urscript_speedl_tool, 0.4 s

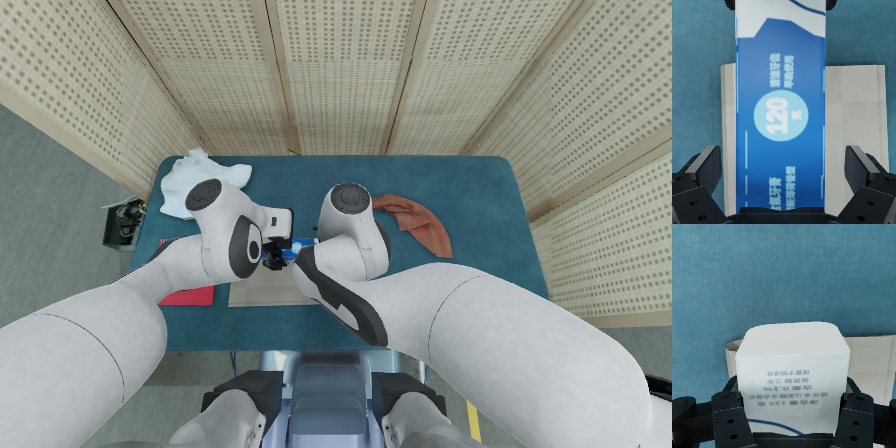R -19 725 211, -14 99 0, -1 0 -100, 48. L -135 706 210, 26 97 0, 0 0 -100, 79. Camera 877, 1 93 37, 100 -1 0

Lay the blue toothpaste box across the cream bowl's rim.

speedl(in_tool([0.000, 0.000, 0.000, 0.00, 0.00, 0.00]), a=5) # right
rq_move(229) # right
speedl(in_tool([0.001, 0.000, 0.030, 0.00, 0.00, 0.00]), a=5) # left
rq_move(19) # left
